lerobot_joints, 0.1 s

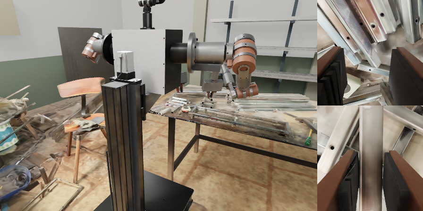R joints -50 82 76 -78 21 94 -8, 594 -160 90, 30 20 -93, 57 -82 1, 16. L joints -141 -98 134 -64 -41 98 -126, 518 63 120, -8 -19 -98, 91 -41 0, 28. Camera -874 -528 557, 81 46 -35, 49 -87 0
{"right_j1.pos": -50.0, "right_j2.pos": 82.4, "right_j3.pos": 76.3, "right_j4.pos": -78.4, "right_j5.pos": 20.6, "right_j6.pos": 94.3, "right_j7.pos": -7.9, "right_grip.pos": 22, "left_j1.pos": -141.2, "left_j2.pos": -98.3, "left_j3.pos": 134.4, "left_j4.pos": -63.9, "left_j5.pos": -41.1, "left_j6.pos": 98.3, "left_j7.pos": -125.9, "left_grip.pos": 39}

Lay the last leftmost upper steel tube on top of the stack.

{"right_j1.pos": -49.9, "right_j2.pos": 85.1, "right_j3.pos": 79.0, "right_j4.pos": -74.4, "right_j5.pos": 11.0, "right_j6.pos": 91.5, "right_j7.pos": 7.0, "right_grip.pos": 0, "left_j1.pos": -141.3, "left_j2.pos": -98.3, "left_j3.pos": 134.5, "left_j4.pos": -63.7, "left_j5.pos": -41.3, "left_j6.pos": 98.2, "left_j7.pos": -126.0, "left_grip.pos": 38}
